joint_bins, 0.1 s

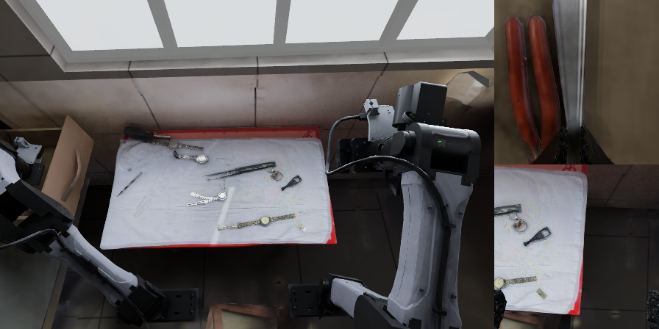R joints -13 78 98 -84 -7 -13, 280 -272 297, 44 2 -90, 1 -100 -1, 94. L joints 47 141 126 -55 -10 48, 362 658 55, 10 37 -93, 1 -93 -37, 12. Camera 7 -25 821, 45 0 -89, -3 -100 -2

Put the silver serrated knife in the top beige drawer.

128 128 128 128 128 128 255 128 128 129 127 128 128 13
